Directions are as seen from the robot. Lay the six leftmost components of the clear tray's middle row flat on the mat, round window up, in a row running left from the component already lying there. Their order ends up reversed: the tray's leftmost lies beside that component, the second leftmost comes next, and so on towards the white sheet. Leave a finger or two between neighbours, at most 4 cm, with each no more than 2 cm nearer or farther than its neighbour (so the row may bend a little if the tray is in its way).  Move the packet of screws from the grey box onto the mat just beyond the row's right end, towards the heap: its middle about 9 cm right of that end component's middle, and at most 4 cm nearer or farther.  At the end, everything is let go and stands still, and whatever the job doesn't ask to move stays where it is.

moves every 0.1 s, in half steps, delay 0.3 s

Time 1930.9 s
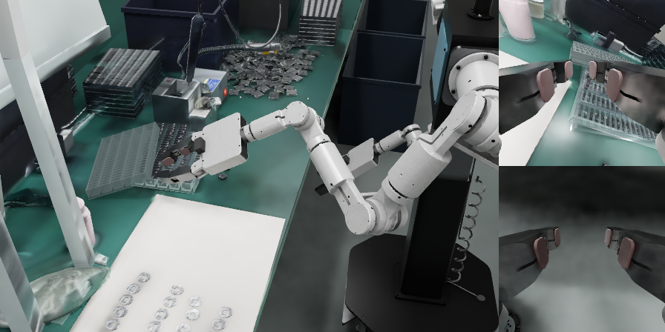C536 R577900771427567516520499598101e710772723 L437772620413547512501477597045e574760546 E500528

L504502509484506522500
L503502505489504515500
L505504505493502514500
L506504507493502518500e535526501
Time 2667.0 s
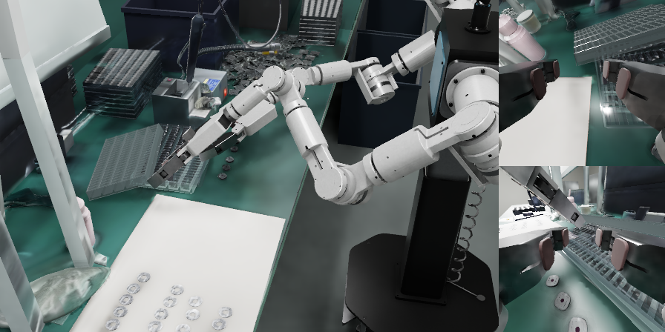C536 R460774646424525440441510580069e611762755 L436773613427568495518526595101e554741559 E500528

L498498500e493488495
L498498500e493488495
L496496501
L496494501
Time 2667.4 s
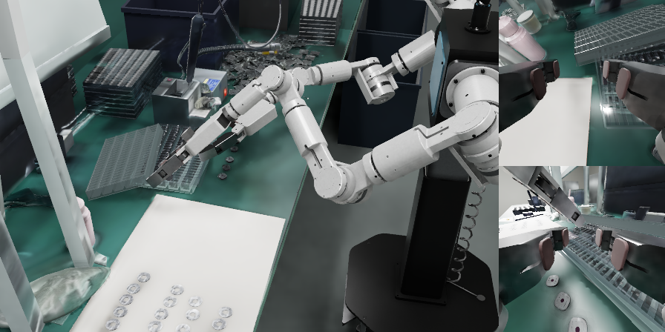C536 R460774646424525440441510580069e611762755 L435773613427569495519526595101e554740559 E500528

L496494501
L496494501
L498490500
L498488500
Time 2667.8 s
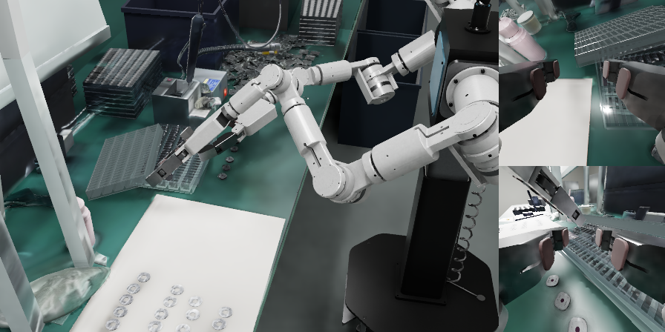C536 R460774646424525440441510580069e611762755 L435772613427568495518526595101e553739559 E500528

L498492502
hold
hold
hold
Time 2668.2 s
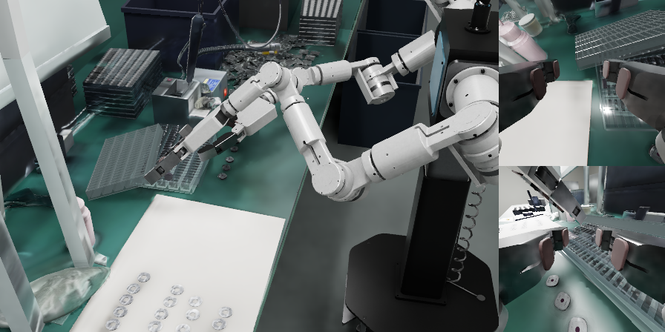C536 R460774646424525440441510580069e611762755 L434770613427568495518526595101e553738559 E500528

hold
L504500497508500498500
L507502496516500499500
L507506496519500502500
L507510496517500503500
L507510496515500501500
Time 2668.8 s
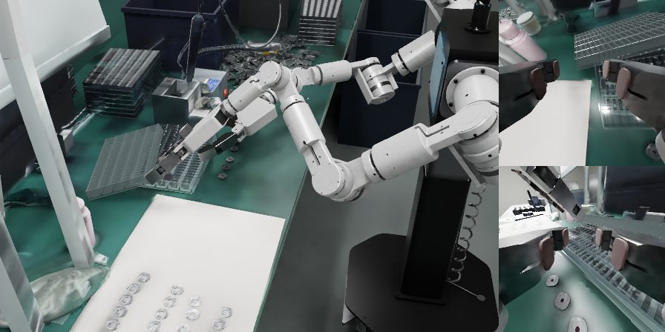C536 R460774646424525440441510580069e611762755 L435770613427569499519521596101e553739557 E500528

L506508499513500502500
L506510499511500502500
L505508497508500500500
L505508497506500501500
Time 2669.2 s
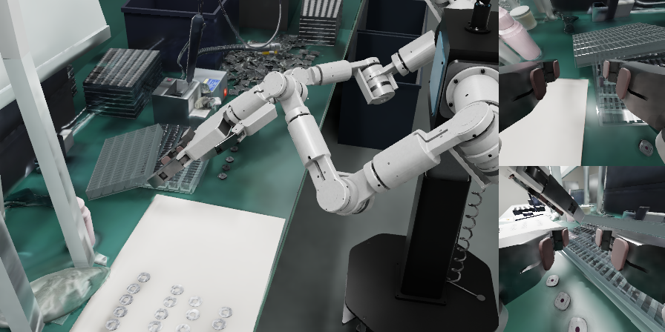C536 R460774646424525440441510580069e611762755 L436772613426567508519509598101e556746551 E500528

L504506499506500501500
L504508499506500501500
L504504499506500501500
L506506499506500501500
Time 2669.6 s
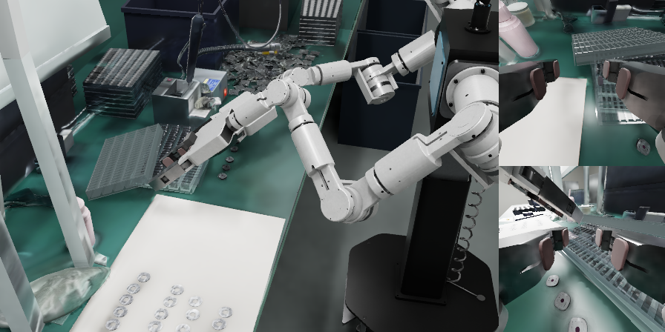C536 R460774646424525440441510580069e611762755 L437773613426566511519504598101e558750548 E500528

L504504499
L504506499504500499500
L502504500
L502506498504500499500
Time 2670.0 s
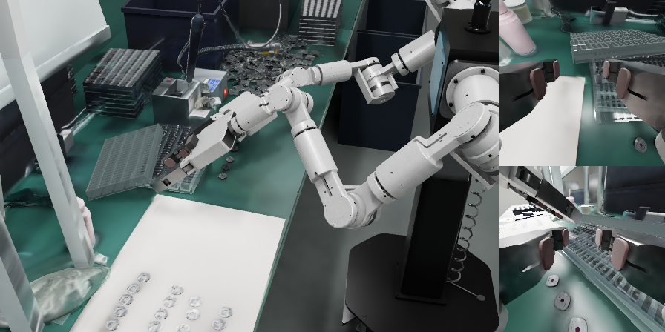C536 R460774646424525440441510580069e611762755 L438774612425565514519501598101e560753546 E500528

L502506500
L504504499504500499500
L500504500
L496504501
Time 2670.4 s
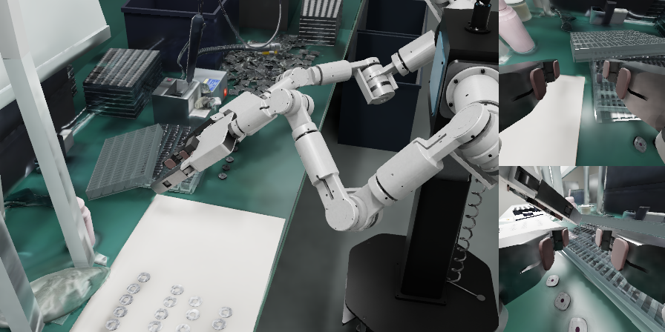C536 R460774646424525440441510580069e611762755 L438774612425565515519499598101e561754545 E500528

hold
hold
hold
hold
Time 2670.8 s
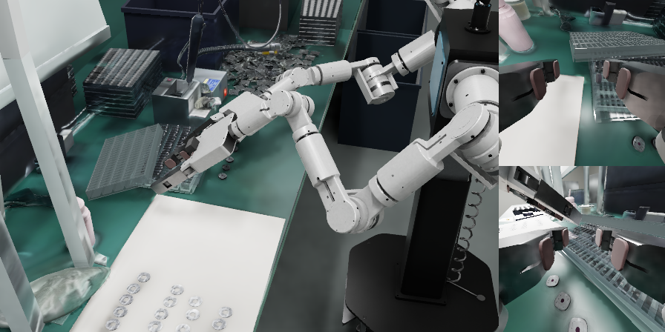C536 R460774646424525440441510580069e612762756 L438774612425564516519497598101e561755544 E500528

R509494504e505504507
R532480518503498504500e518514527
R556464536505494507500e532520549
R564460557510496508500e540522559
R556462560510500508500e537518554
R537476542507500507500e525512536
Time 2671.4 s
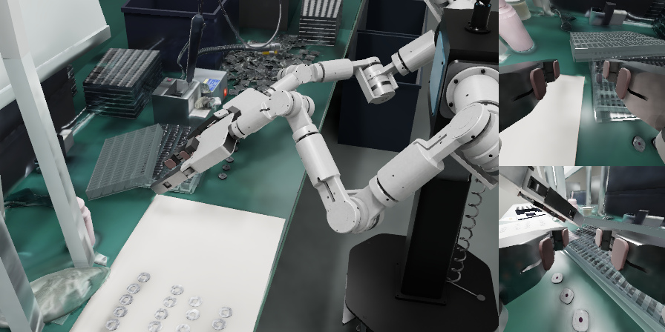C536 R466769648425524438438506578069e614763760 L438774612425564516519497598101e562755544 E500528

R514494520e511504514
R503498504
hold
hold
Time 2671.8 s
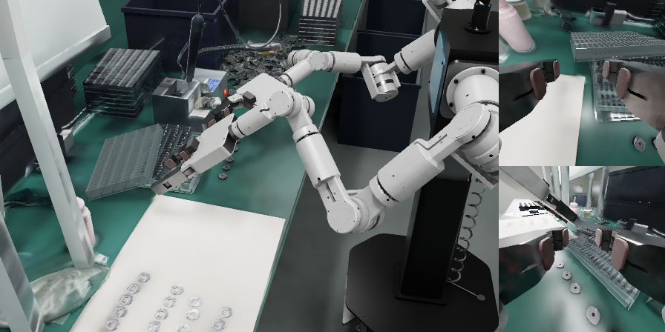C536 R474764658424524440438499578069e620766769 L438774612425564516519497598101e562755544 E500528

hold
R508504511e509506506
R534510536499498496500e531516524
R566514566497494494500e562528547
R594508588495490497500e588532564
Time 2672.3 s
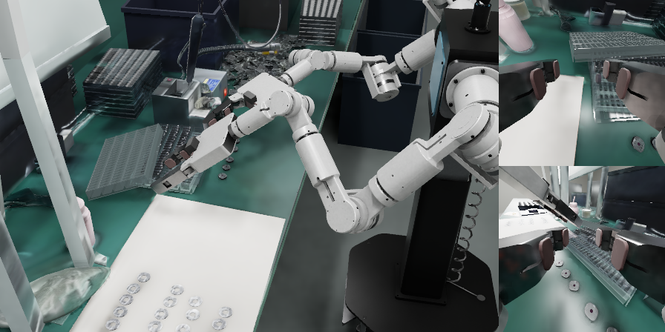C536 R476764660424525439437499578069e624768772 L438774612425564516519497598101e562755544 E500528

R616504596498488498500e603528572
R629492589500486500500e607518571
R624480576501486504500e602510564
R602478556501488506500e585502549
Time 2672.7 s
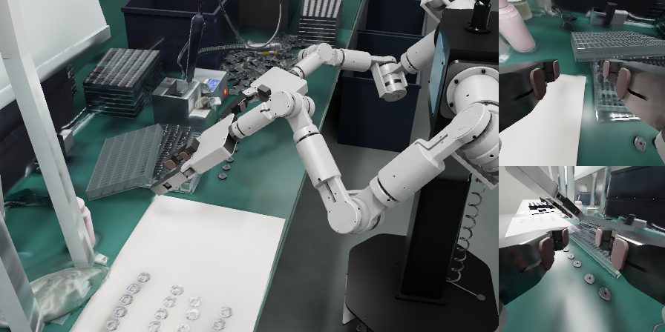C536 R495765674430524433432502573069e637772781 L438774611425564516518497598101e562755544 E500528

R567486532501492504500e553500531
R525498512e521500512
R503504504
hold
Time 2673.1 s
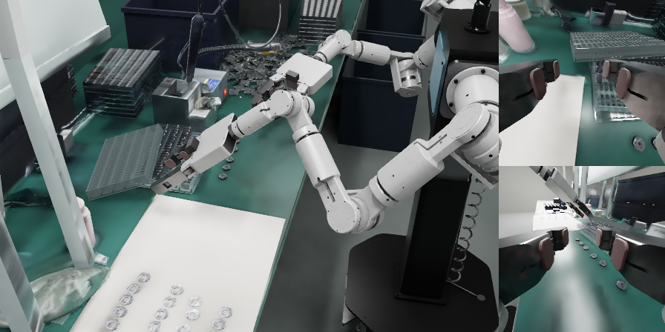C536 R516760687435523428426499567069e653774791 L438774613425564517519497598101e561755544 E500528

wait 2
R514504511e515504503
R553510540497496496500e550510506
R600514574495490495500e589514507
R630504593496486499500e614510509
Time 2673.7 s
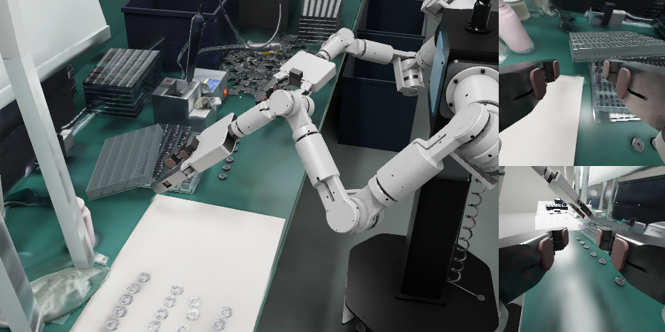C536 R518761687435523427425499566069e660774793 L438774612425564517519497598101e561755544 E500528

R642488595494486503500e620502510
R623478578495490507500e605494506
R581486550497494507500e568494503
R530498519e525498501
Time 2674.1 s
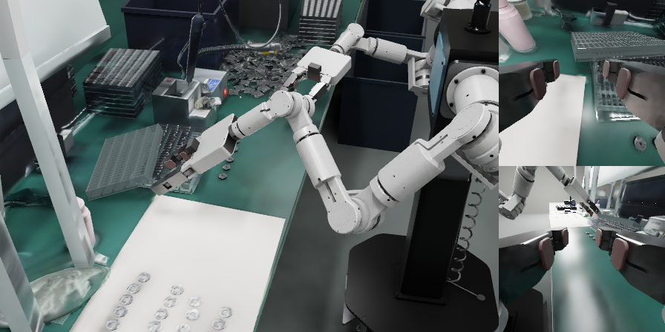C536 R548759706444519419418501557069e678775794 L438774611425564516518497598101e562755544 E500528

R505502505
hold
hold
hold
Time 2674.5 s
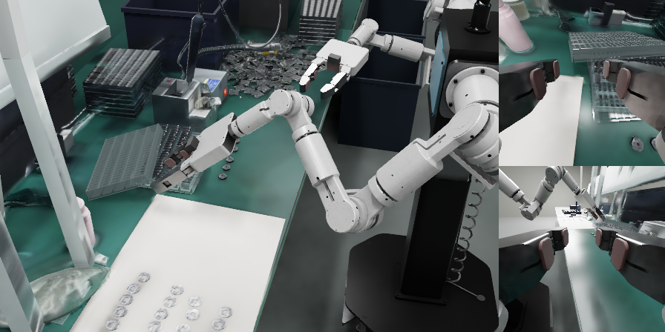C536 R555758712444517419417500556069e689774795 L438774613425564517519497598101e561755545 E500528

hold
R511508504502498498500e506494509
R542526516501492496500e527478523
R578542533501484496500e551460539
R604546551501480496500e565442550
R612534564500482498500e572428555
R603514572496486499500e569418554
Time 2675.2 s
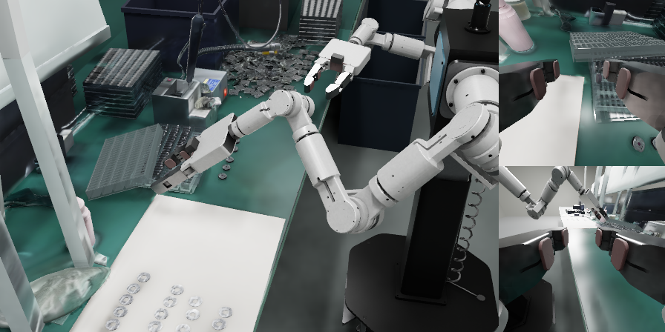C536 R564761714451518415413500550069e694769800 L438774612425564516519497598101e562755544 E500528

R589498571496488501500e554418549
R564492559496492503500e538434538
R536492540e523458522
R513500516e510484508
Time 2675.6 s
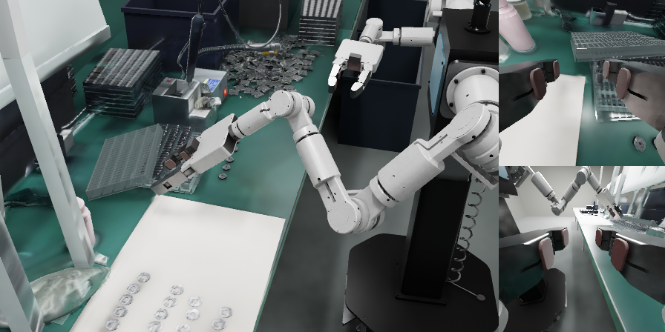C536 R588763729463515408407499538069e706754810 L438774612425564516519497598101e562755544 E500528

R503502504
hold
hold
hold
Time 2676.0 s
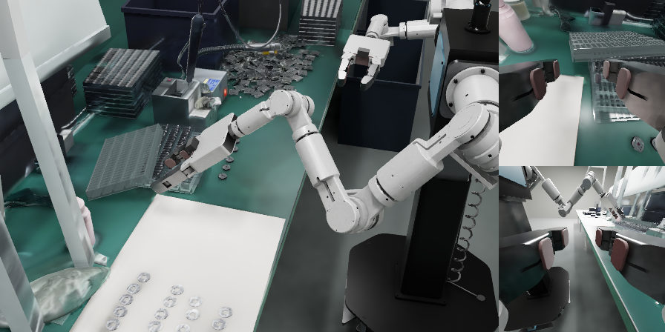C536 R592763733463514408407500537069e710749813 L438774613425564517519497598101e562756544 E500528

L499492506500498512487
L498482513501494524487
L504496509500496518500
L507498517500498520486
L508494521501496526488
L512504520500498529490
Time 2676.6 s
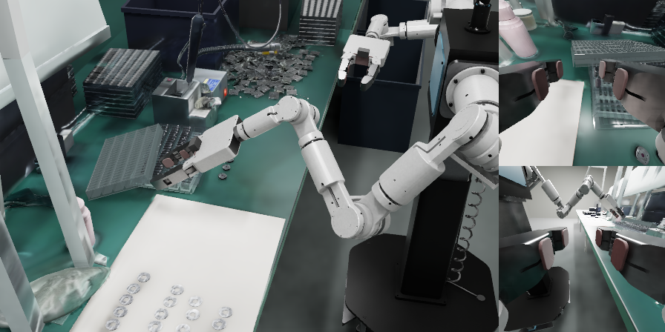C536 R592763733463514408407500537069e710748813 L438773614418556514516499599085e567761544 E500528

L514508518500500529491
L510512510499502516500
L510514508500502512487
L508508509501500514489
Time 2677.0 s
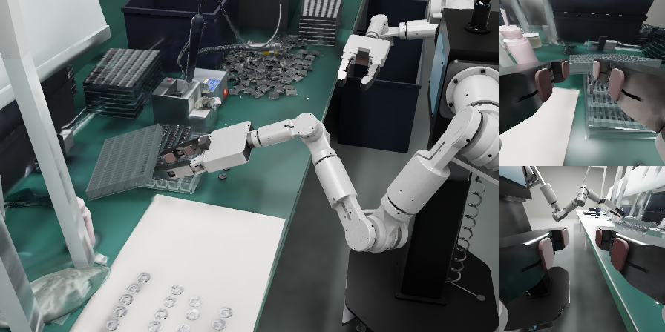C536 R592763733463514408407500537069e710748813 L439768619407534514515500599063e576770542 E500528

L510510510499500515500
L508508509501500514500
L505506505500502508500
L505508503500500508489
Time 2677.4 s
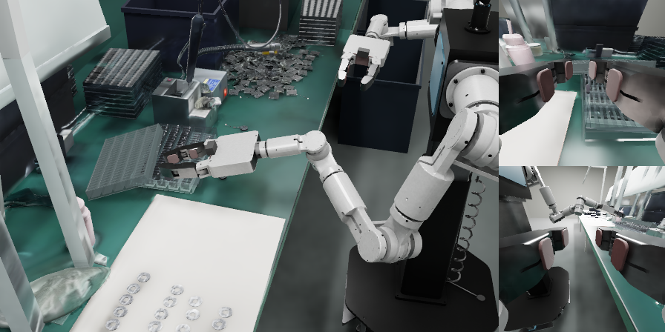C536 R592763733463514408407500537069e710748813 L440769620404524514515502599048e583776539 E500528

L505504507500500512488e527518501
L505510507498500511500
L507510507500500510500
L505506505500500510500
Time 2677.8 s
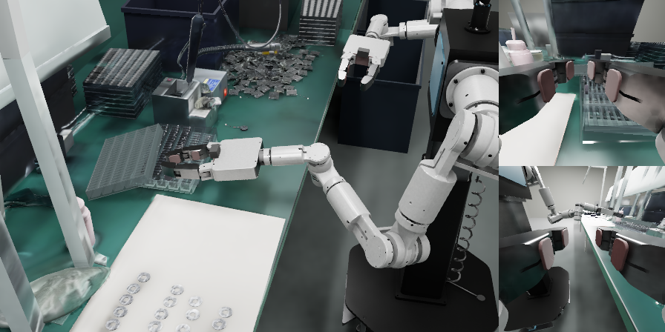C536 R592763733463514408407500537069e710748813 L441770622402516515515503599036e587778537 E500528

L503506504500500508500
L502506502501500504496
L500508500
L500508500
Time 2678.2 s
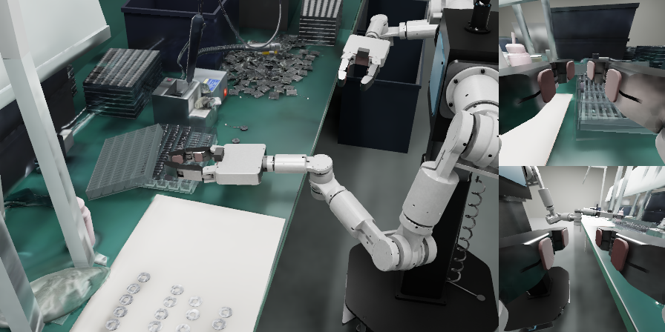C536 R592763733463514408407500537069e710748813 L442770623401508515515504599037e591780538 E500528

L500506502
L500506502
L500506502500502502506
L500506502
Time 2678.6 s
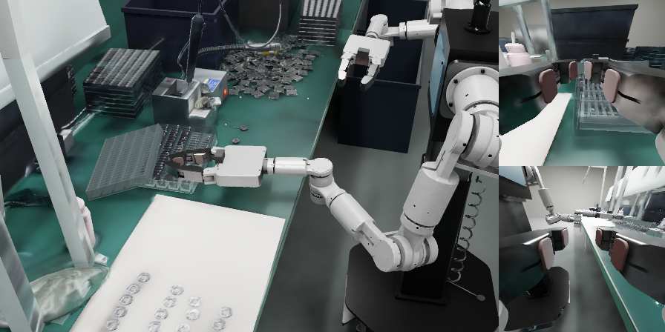C536 R592763733463514408407500537069e710748813 L442772623401508515515504599024e592781537 E500528

L500506500e509506506
L500504500e508506511
L500508500500498500506
L500506500498500500505
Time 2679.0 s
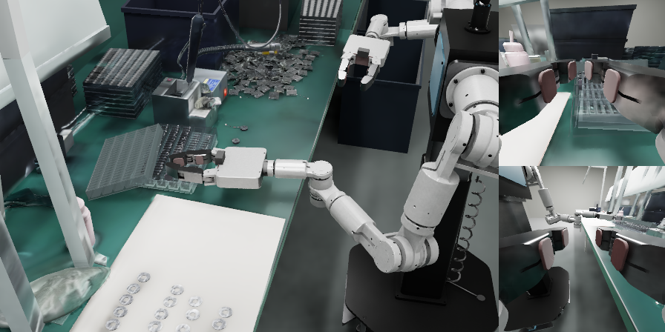C536 R592763733463514408407500537069e710748813 L442773624401507515516503599024e592781537 E500528

hold
hold
hold
L500500500500500500505
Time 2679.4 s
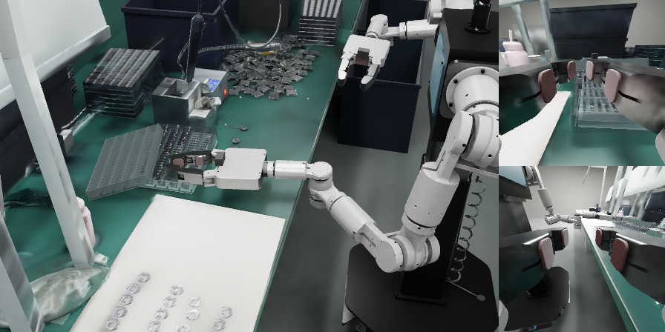C536 R592763733463514408407500537069e710748813 L442774624401507515516504599027e593782538 E500528

L500500500500500500505
hold
hold
hold
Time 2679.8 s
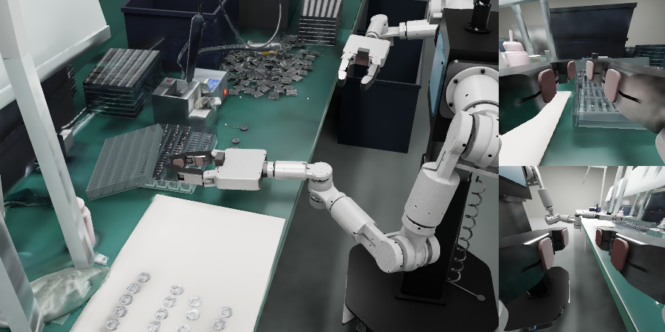C536 R592763733463514408407500537069e710748813 L442774624401507515516504599032e593782538 E500528

L500500500500500500505
L500500500500500500505
hold
hold
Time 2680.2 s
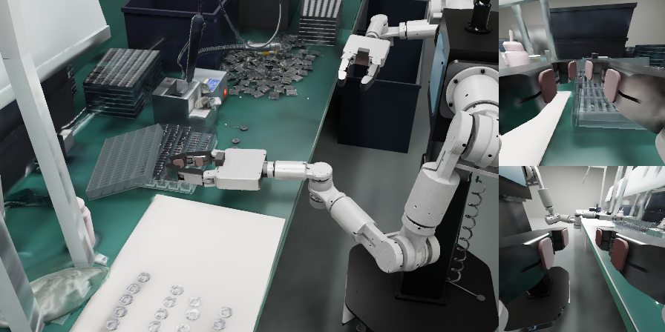C536 R592763733463514408407500537069e710748813 L442774624401507515516504599033e593782538 E500528

hold
hold
L500502500500500500505
L500502500500500500505
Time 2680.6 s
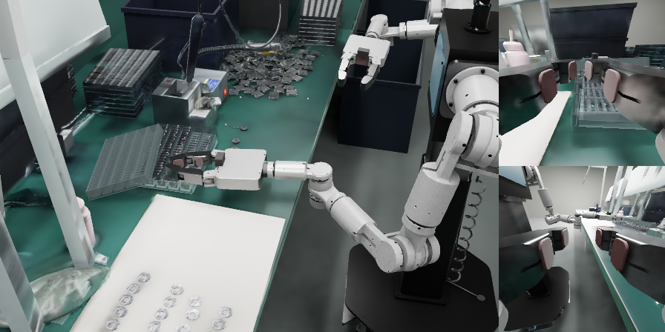C536 R592763733463514408407500537069e710748813 L442774624401507515516504599027e593782538 E500528

hold
hold
hold
hold
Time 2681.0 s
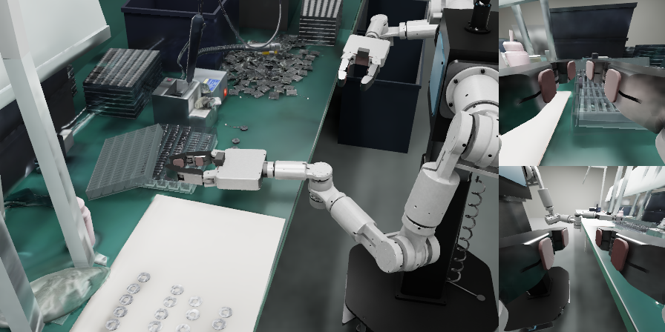C536 R592763733463514408407500537069e710748813 L442774624401507515516504599030e593782538 E500528

L500500500500500500505
L500500500500500500505
hold
hold
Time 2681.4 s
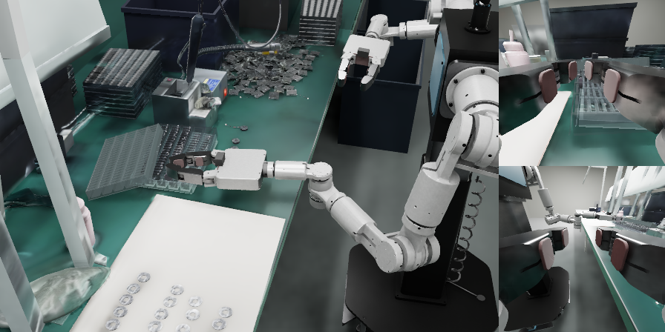C536 R592763733463514408407500537069e710748813 L442774624401507515516504599033e593782538 E500528

hold
L500502500500500500505
L500502500500500500505
hold
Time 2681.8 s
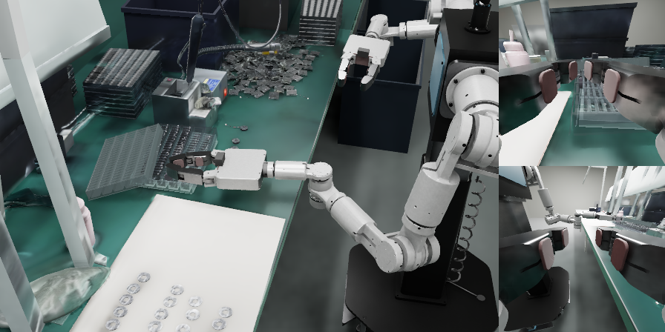C536 R592763733463514408407500537069e710748813 L442774624401507515516504599030e593782538 E500528

hold
hold
hold
L500500500500500500505
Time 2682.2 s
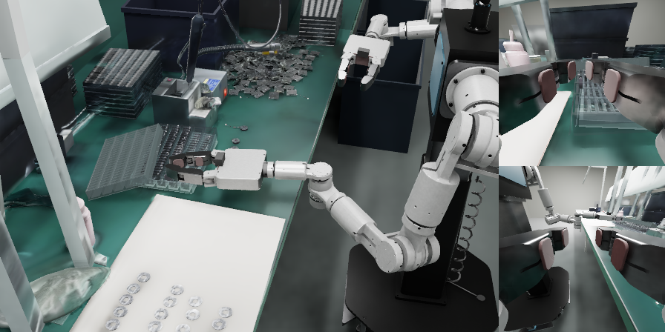C536 R592763733463514408407500537069e710748813 L442774624401507515516504599025e593782538 E500528

hold
hold
hold
L500500500500500500506
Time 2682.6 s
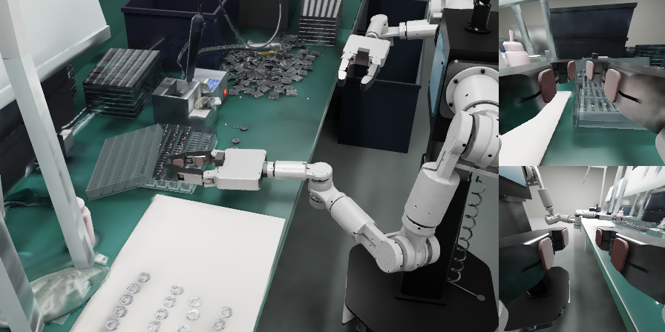C536 R592763733463514408407500537069e710748813 L442774624401507515516504599028e593782538 E500528

L500500500500500500505
hold
hold
hold
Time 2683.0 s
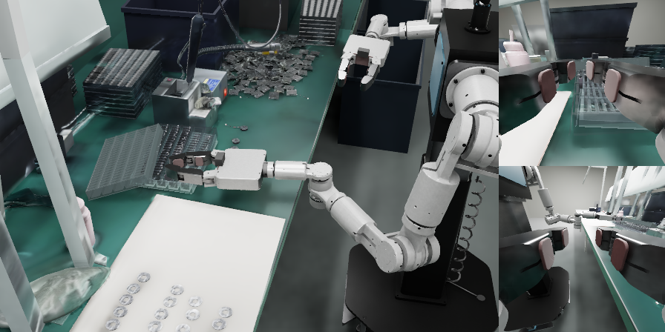C536 R592763733463514408407500537069e710748813 L442774624401507515516504599032e593782538 E500528

L500502500500500500505
hold
hold
hold
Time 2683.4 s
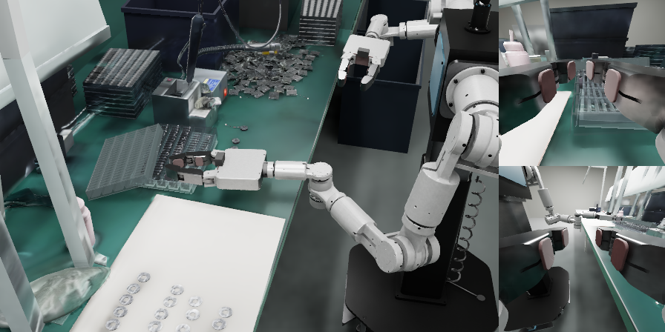C536 R592763733463514408407500537069e710748813 L442774624401507515516504599033e593782538 E500528

hold
L500500500500500500505
hold
hold
